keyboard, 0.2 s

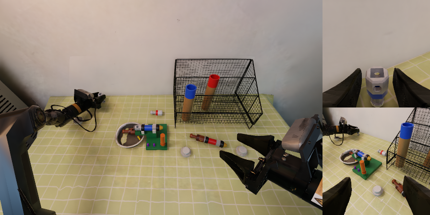R 171 310 159, -58 37 72, 78 3 62, 69. L -348 495 566, 48 18 86, 87 2 -49, 40. Camera 548, -2 73 69, 100 2 0

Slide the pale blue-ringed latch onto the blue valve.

L> a1 s1 x6
